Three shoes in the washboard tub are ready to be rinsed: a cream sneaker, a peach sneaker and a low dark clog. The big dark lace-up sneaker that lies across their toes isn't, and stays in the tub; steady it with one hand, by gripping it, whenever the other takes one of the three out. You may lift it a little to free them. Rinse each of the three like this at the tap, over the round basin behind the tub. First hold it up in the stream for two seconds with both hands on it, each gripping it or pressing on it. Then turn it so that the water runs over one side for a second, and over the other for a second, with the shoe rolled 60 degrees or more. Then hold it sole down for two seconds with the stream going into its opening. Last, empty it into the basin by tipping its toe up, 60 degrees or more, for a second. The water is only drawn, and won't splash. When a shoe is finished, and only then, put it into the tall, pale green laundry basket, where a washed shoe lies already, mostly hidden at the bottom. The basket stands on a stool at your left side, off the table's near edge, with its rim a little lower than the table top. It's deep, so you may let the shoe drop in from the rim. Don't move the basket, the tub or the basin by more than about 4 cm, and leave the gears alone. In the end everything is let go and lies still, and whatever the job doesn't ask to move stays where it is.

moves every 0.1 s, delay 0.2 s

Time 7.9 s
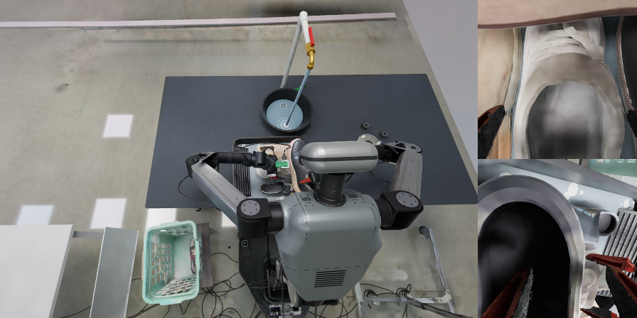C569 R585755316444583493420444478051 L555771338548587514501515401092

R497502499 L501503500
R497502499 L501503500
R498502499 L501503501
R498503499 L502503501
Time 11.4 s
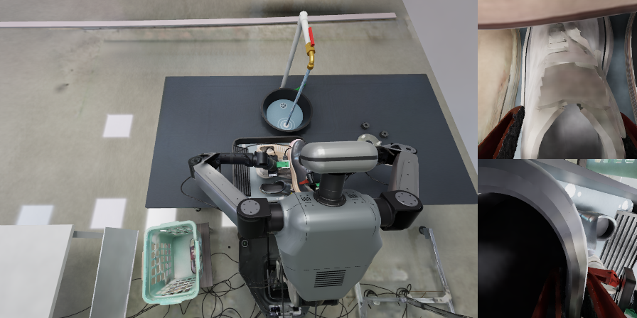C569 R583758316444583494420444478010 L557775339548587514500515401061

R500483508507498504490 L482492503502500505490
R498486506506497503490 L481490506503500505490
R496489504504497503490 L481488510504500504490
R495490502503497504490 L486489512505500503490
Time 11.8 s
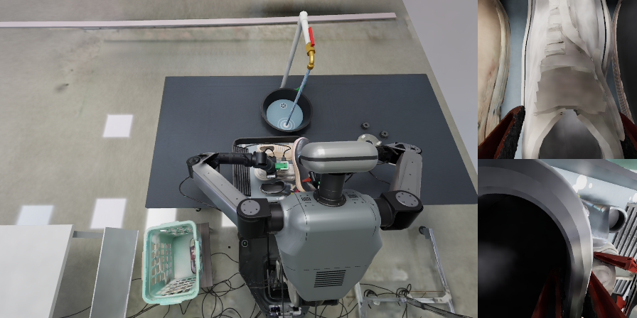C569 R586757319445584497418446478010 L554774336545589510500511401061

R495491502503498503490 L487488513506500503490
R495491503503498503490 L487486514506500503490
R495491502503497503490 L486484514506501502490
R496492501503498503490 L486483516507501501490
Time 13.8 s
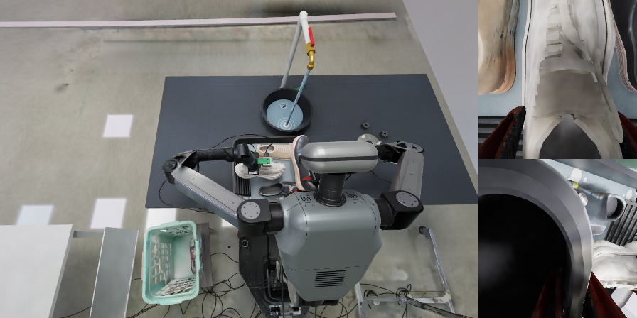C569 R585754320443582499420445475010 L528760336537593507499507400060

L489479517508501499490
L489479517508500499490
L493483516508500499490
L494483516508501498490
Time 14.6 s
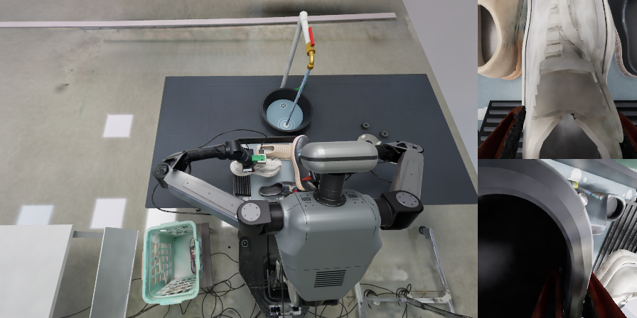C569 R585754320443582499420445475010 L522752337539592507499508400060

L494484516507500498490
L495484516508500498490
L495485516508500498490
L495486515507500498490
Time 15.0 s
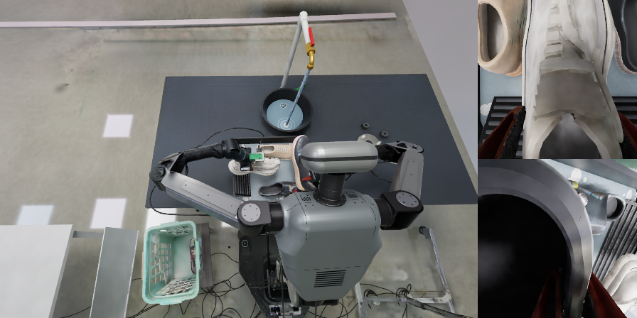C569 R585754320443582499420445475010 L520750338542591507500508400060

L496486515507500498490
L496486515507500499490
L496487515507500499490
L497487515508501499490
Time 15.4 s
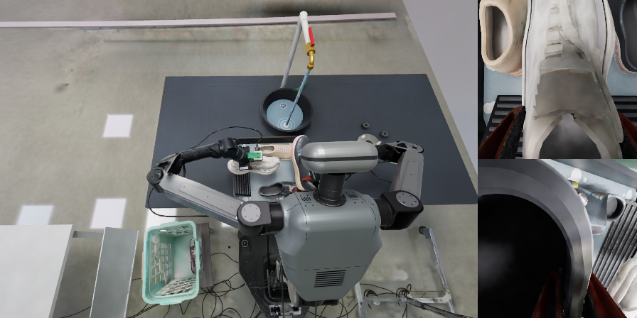C569 R585754320443582499420445475010 L519748338544590507501508400060

L498488514508500499490
L498488514507500499490
L498488514507501499490
L498488514507501499490
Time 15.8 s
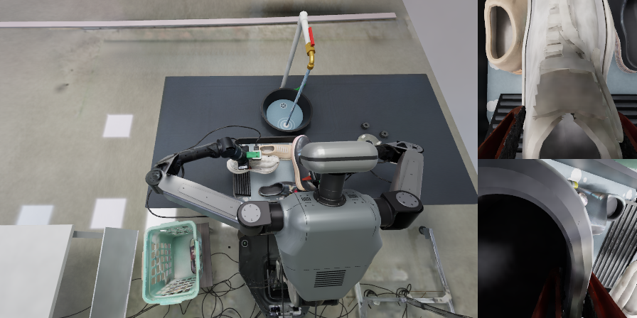C569 R585754320443582499420445475010 L518747338544589508501508400060

L498489514507500499490
L498489514507500499490
L498488514508500499490
L498488514508500499490
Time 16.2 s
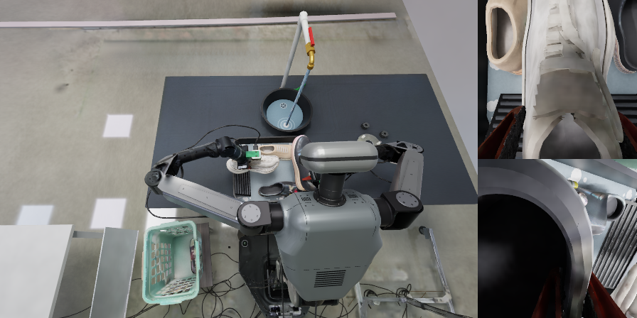C569 R585754320443582499420445475010 L518746338545589507501508400060

L497489514507501499490
L498489513507501499490
L498488514507500499490
L498488514507500500490
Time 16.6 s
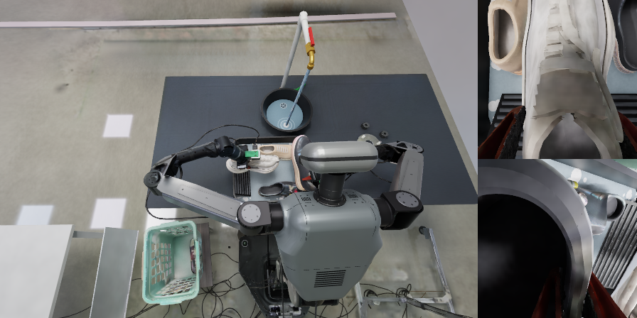C569 R585754320443582499420445475010 L517745338546588507501508400060

L498489514507500500490
L498490514507500500490
L498491513507500500490
L499491513507501500490
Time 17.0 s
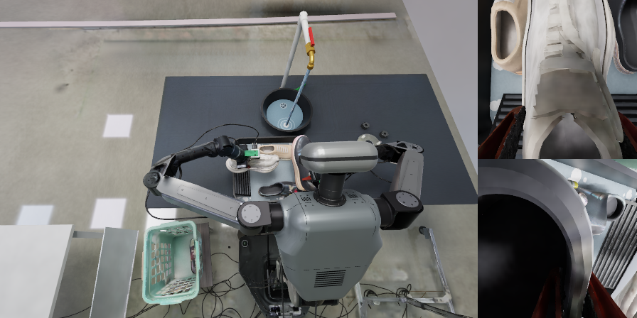C569 R585754320443582499420445475010 L517744339547588508501508400060

L499491513507501500490
L499493510506500500490
L499496505504500500490
L500498502
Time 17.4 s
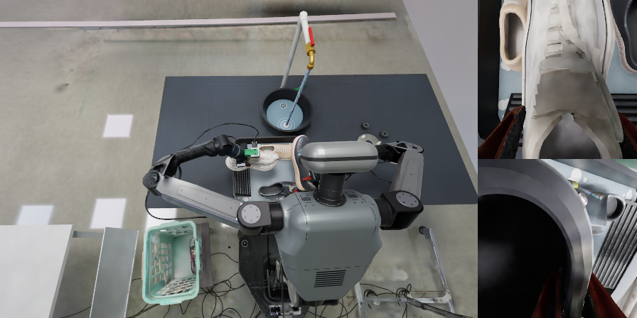C569 R585754320443582499420445475010 L517742341547588511501512401060

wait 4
L502500506
L507502523504500500490
L516505548509500501490
L529506567513501501490
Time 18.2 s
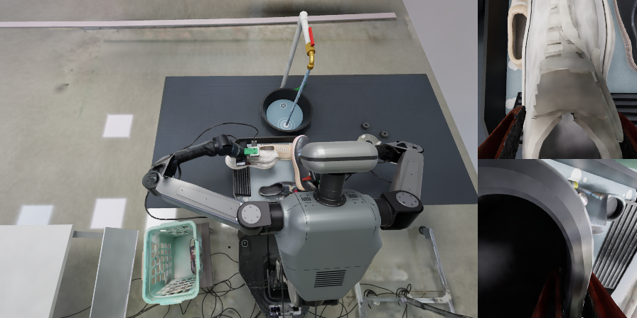C569 R585754320443582499420445475010 L516742344547587514501515401060

L544506578515502501490
L559505582517503501490
L572502581518504500490
L583499574518505499490
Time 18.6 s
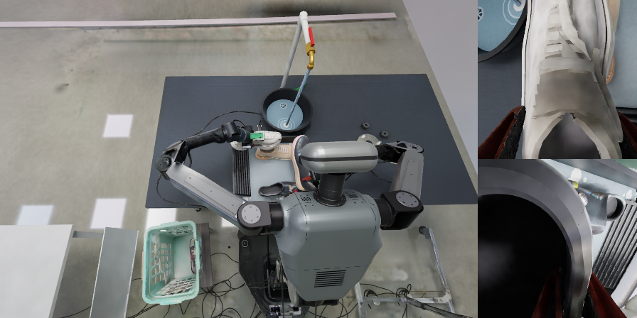C569 R585754320443582499420445475010 L524743372543584533503535406060

L588496564518506499490
L588493551516506499490
L581492537514505498490
L567492524511505499490
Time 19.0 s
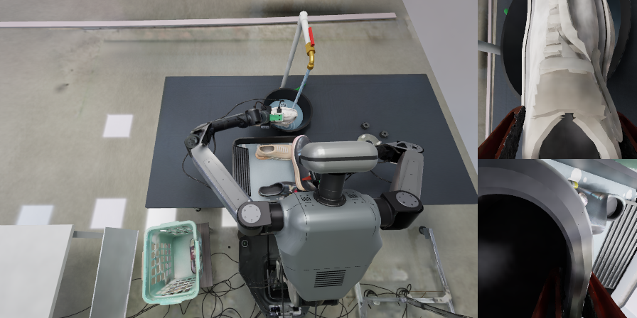C569 R585754320443582499420445475010 L549742403543573552500558418060

L545496512506504500490
L523498504503502500490
L507500501
L499500502
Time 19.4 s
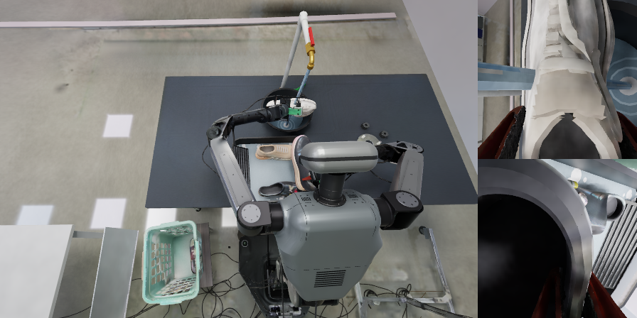C569 R585754320443582499420445475010 L571739412548566558497567426060

L498500503
L498500503
L498500503
L498500502
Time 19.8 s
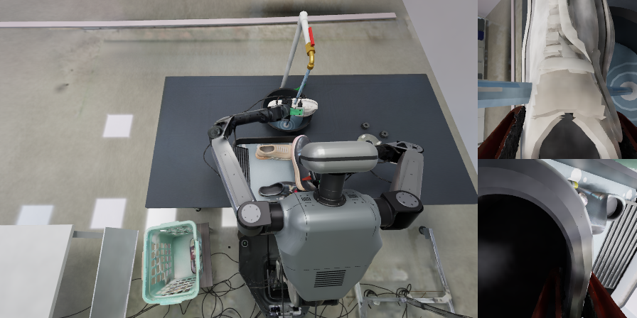C569 R585754320443582499420445475010 L572739412548566558497568426060

hold
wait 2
R497503498498500499490
R494505496495499499490
R492507495493499498490
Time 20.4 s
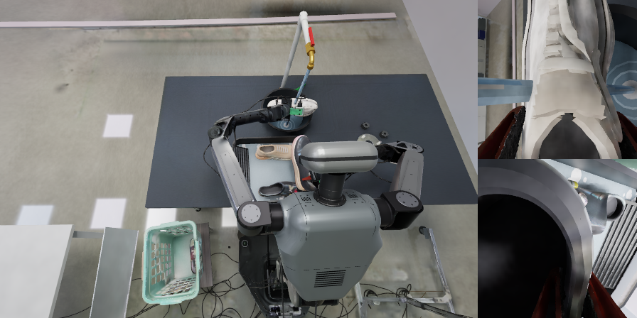C569 R585754320443582499420445475010 L572739413547565559497568427060

R490507494492499499491
R490508495491499499490
R492509495490500498491
R494511496490500498490
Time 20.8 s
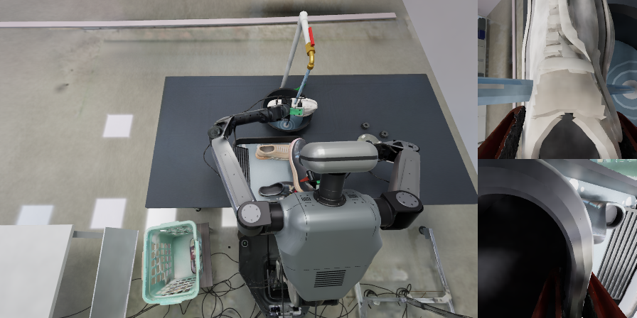C569 R583757318445583491419444480010 L572739413547565559497568427060

R495511496489499498490
R496507496492499499535
R497504493494499500535
R500504494496500499527
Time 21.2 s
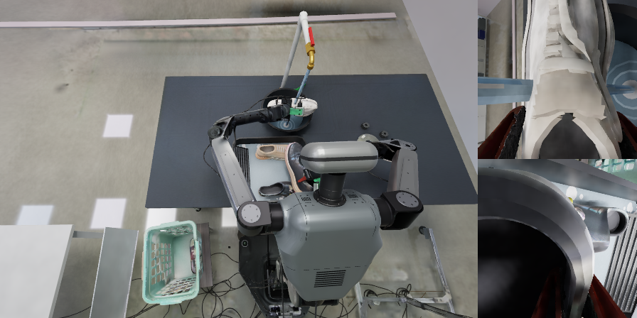C569 R581759318446582482419444485014 L572739413547565559497568427060

R502505497498501498508
R502504498498501498500
R502504497497501498500
R502503498
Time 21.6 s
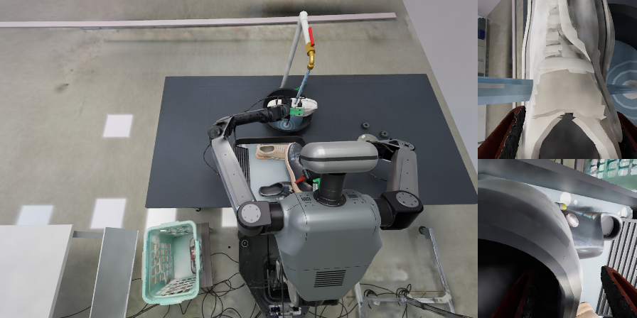C569 R580759317446581479419443486044 L572739413547565559497568427060

R504498500
R507492501
R509488504
R510487506
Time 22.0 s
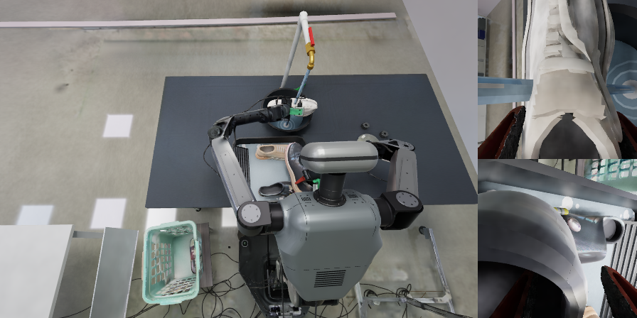C569 R580760316447582477418444487044 L572739413547565559497568427060

R510487506
R510487505
R510487505
R510487505
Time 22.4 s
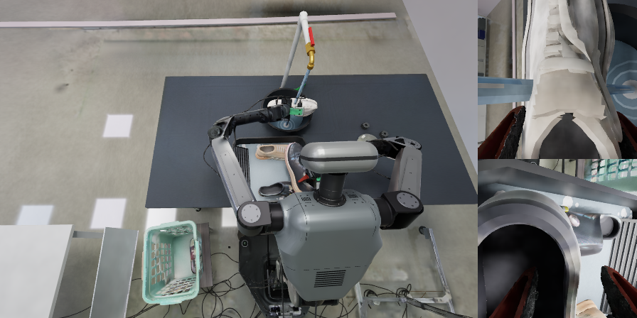C569 R584756317447582477418444488044 L572739413547565559497568427060

R510487505501501500540
R510487504501502501540
R510488504500504502534
R511488504499505502515
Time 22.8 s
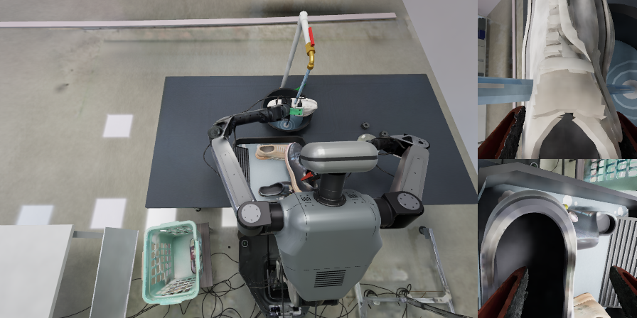C569 R587751318447582478418444489066 L572739413547565559497568427060

R512488504498506501506
R511488504498506502500
R511488504499506502500
R512488504499506502500
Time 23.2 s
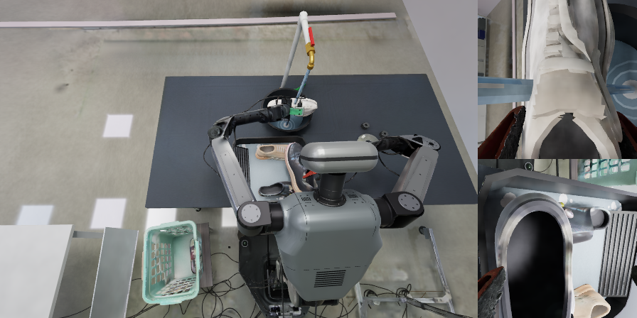C569 R590747319443580479419441495090 L572739413547565559497568427060

R512488503499505502500
R512488503499506501500
R511488503499506501500
R511488503499505502500
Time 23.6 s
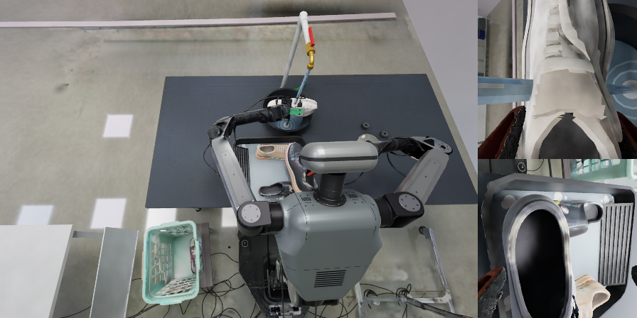C569 R594742319440577481421439503090 L572739413547565559497568427060

R512488503499505502500
R512489503499506502500
R508493502500504501500
R504497502
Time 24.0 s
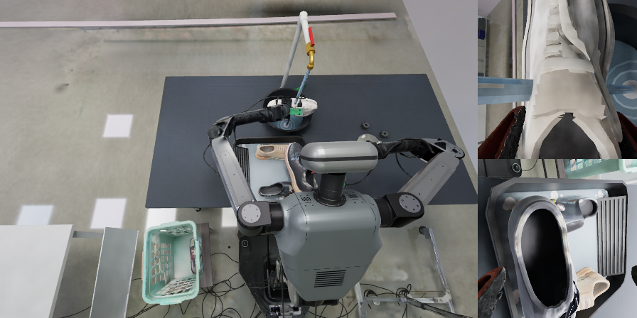C569 R598738320437575483423437510090 L572739413547565559497568427060

R501498501
hold
hold
hold
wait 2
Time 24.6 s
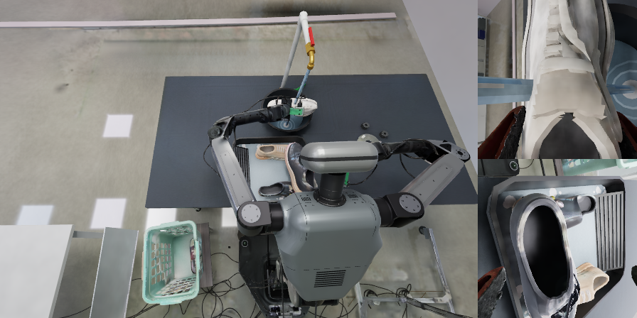C569 R599737320436575484423437511090 L572739413547565559497568427060

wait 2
R500500504499501501500
R497500515497505502500
R493500532495511502500
R490500548493516504500
R487499560491520506500
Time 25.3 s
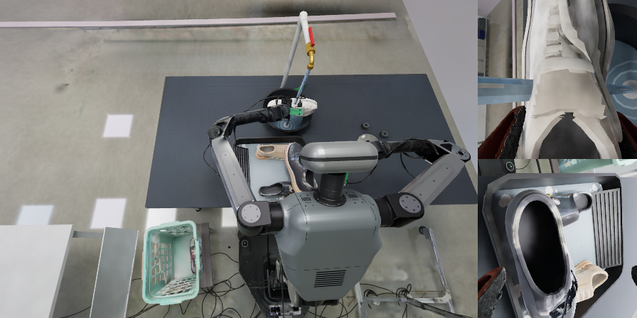C569 R599737324434574485425436517090 L572739413547565559497568427060

R489499571490523507500
R491498579490525508500
R495496585490527509500
R500494587491527510500
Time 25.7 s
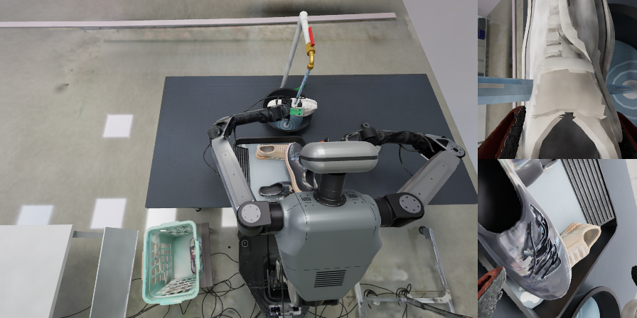C569 R595736349425566497440435547090 L572739413547565559497568427060

R505493585492526511500
R509493579493524511500
R511494571494521510500
R512494559496518508500
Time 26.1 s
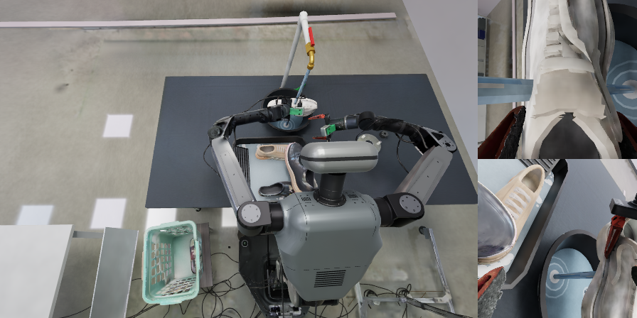C569 R596734383419555519473436572090 L572739413547565559497568427060

R510495544497514506500
R505497526499508504500
R501499511500503502500
R498500502
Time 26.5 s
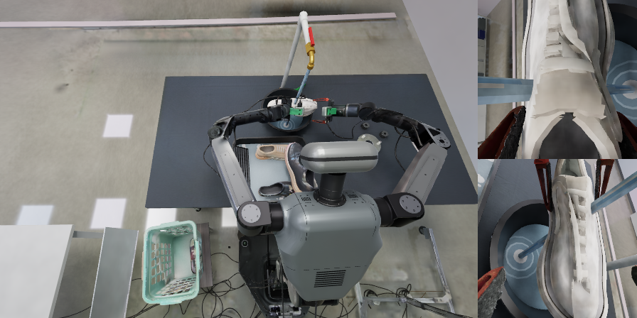C569 R600732404420549535498439579090 L572739413547565559497568427060

hold
hold
hold
hold
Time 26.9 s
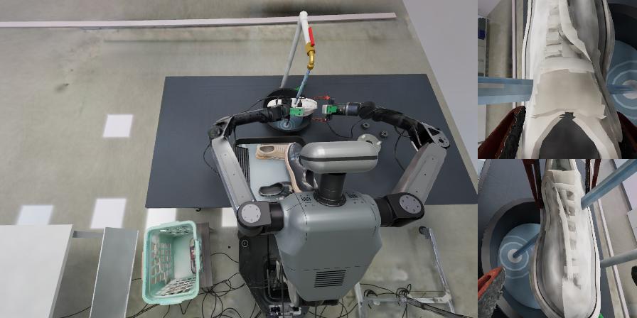C569 R600731406420548536500440580090 L572739413547565559497568427060

hold
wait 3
R496503503499500500500
R491505505498501500500
R488506505
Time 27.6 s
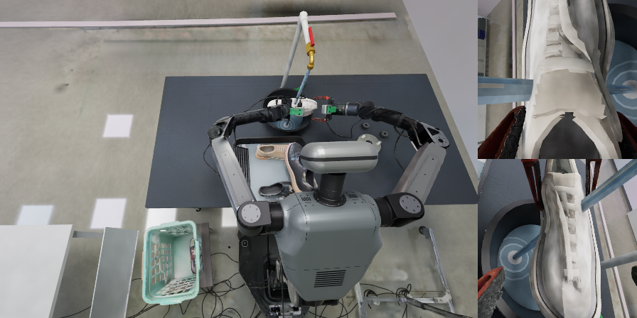C569 R600731406420548536500440580090 L572739413547565559497568427060

R486508504498500499500
R488509504
R487509504498500500500
R488509504
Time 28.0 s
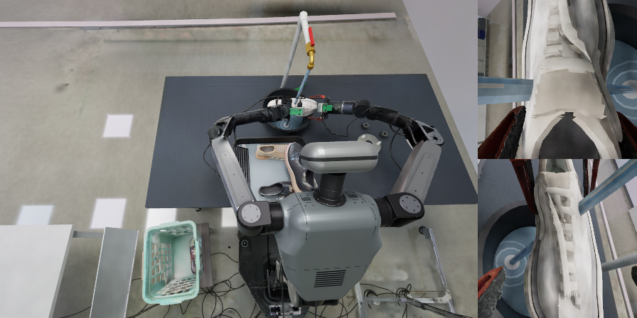C569 R596733408420548536502442581090 L572739413547565559497568427060

R488509504498500499500
R492507502
R493506502
R494507503
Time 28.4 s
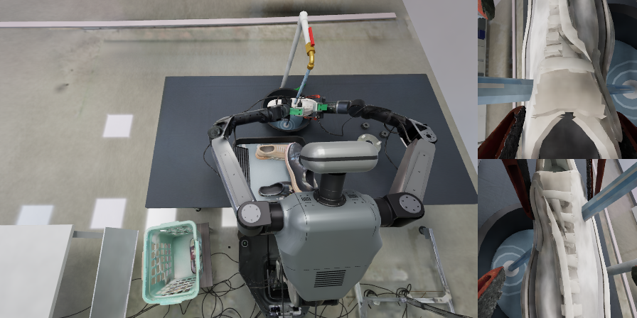C569 R591735410421549536502443582090 L572739413547565559497568427060

R493507502
R492506502
R493506502
R494506502
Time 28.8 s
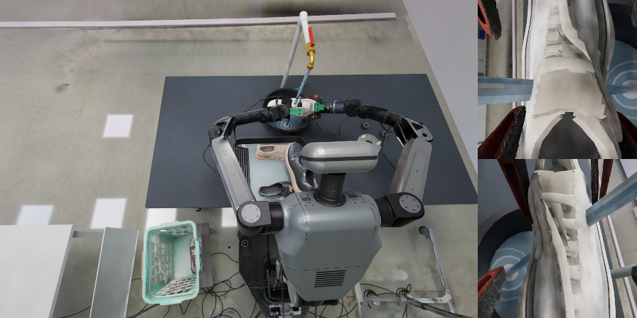C569 R589737411421550535501444583090 L572739413547565559497568427060

R495506501
R495505501
R496505502
R496504502
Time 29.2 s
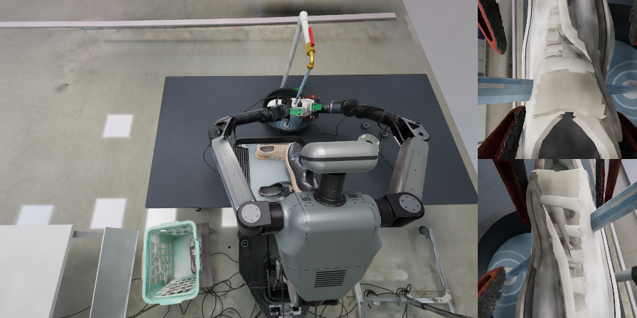C569 R586738412421550535501444583090 L572739413547565559497568427060

R496504501
R496504500
R497504500
R498504501
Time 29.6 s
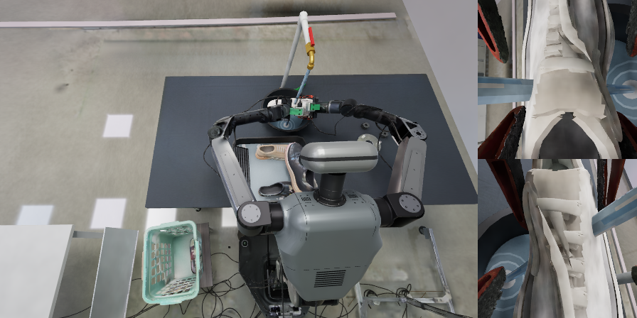C569 R585739413421550535501444583090 L572739413547565559497568427060

R499504501
R498503500
R498503500
R498503501
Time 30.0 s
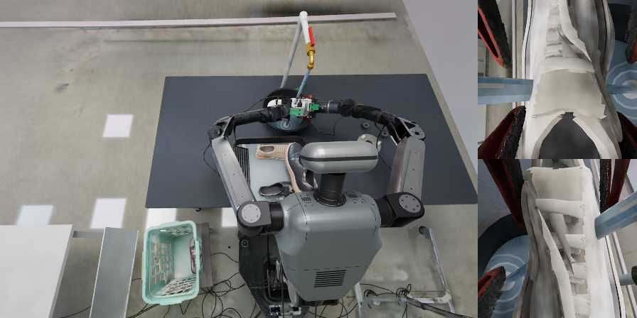C569 R584740413421550535501444583090 L572739413547565559497568427060

R498503501
R498504500
R498503500
R499503500
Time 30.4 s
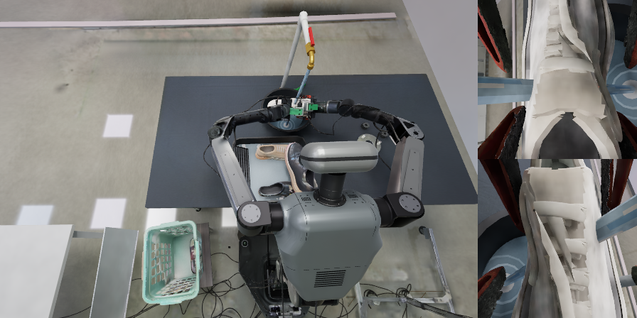C569 R583740414421550535501444583090 L572739413547565559497568427060

R498503501
R498504501
R498504500
R498503499
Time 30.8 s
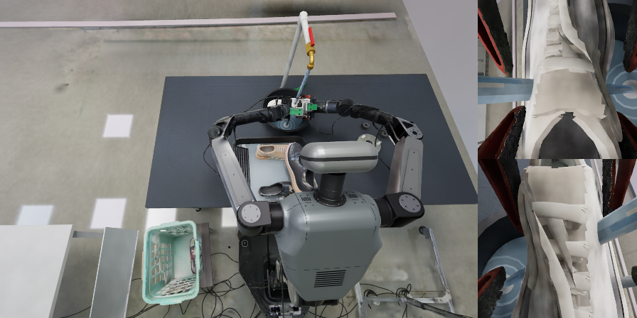C569 R582741414421550535501444583090 L571739413547565559497568427060

R499502500500500500460
R500502500500500500460
R500502500500500500460
R500502499500500500460
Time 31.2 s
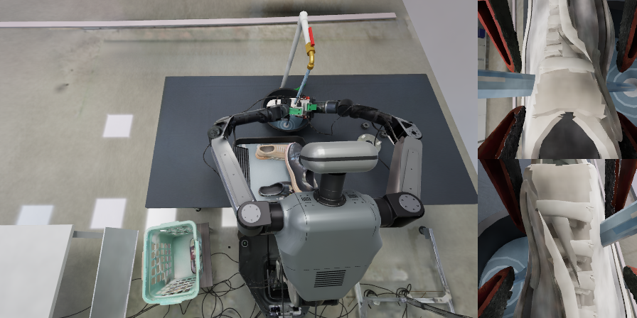C569 R582741414421550535502444583068 L571739413547565559497568427060

R500502499500500500460
R500502499500500500460
hold
hold
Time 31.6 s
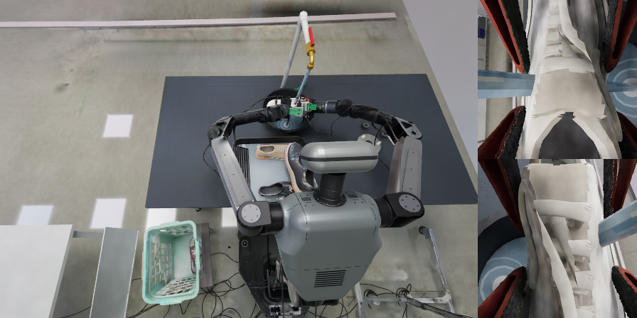C569 R582741414421549536502444583060 L571740413547565559497568427060

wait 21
L501500500500500500533
L500500500500500500533
L500501500500501501526
R499494502 L498504499500500501507
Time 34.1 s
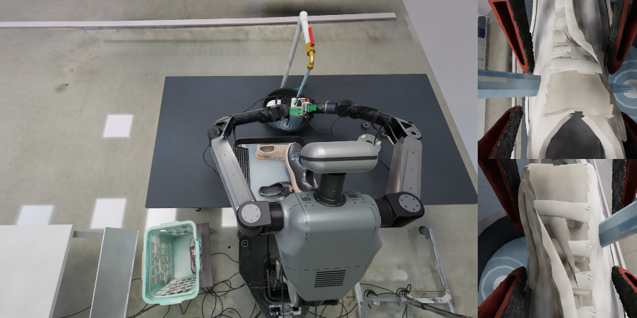C569 R582743414421550535502444583060 L571739413547565559498568427075

R499491504 L498504499
R499492504 L498505499
R499493503 L497505499
R499493503 L495501495
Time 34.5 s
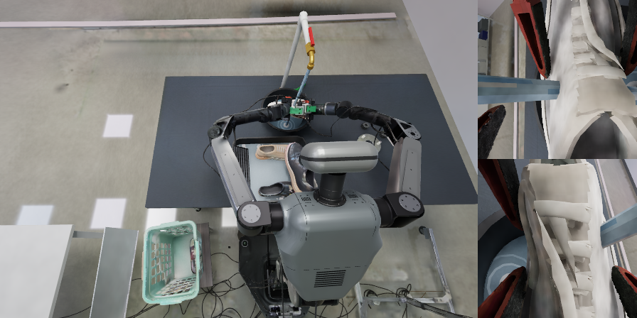C569 R582744413421551535501445584060 L572738413548564560498569428091

R500494503 L493497491
R500495502 L490494491
R499497501 L488492492
L488492492
